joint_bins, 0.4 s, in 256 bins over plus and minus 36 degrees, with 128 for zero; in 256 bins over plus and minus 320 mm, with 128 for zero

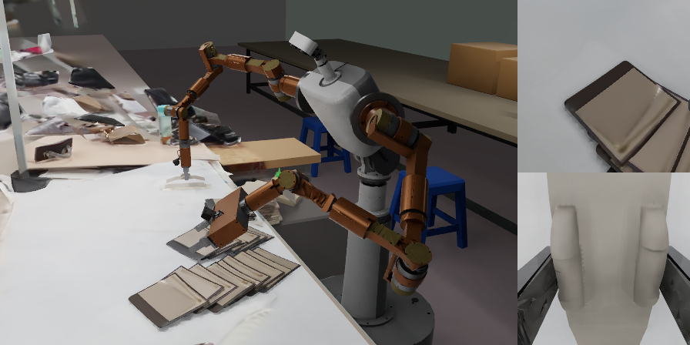R joints 3 5 7 -105 83 65 49, 603 -572 57, 0 0 -100, -18 -98 0, 41. L joints 25 36 -66 -115 -43 61 -38, 791 404 253, 71 -38 -59, -39 -91 13, 84. Base. Head -8 57. Camera 1062 1572 862, -33 -88 -34, -94 35 0

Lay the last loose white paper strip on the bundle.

124 131 127 131 125 122 129 0 128 128 128 128 128 128 128 222 128 128 128 128 128
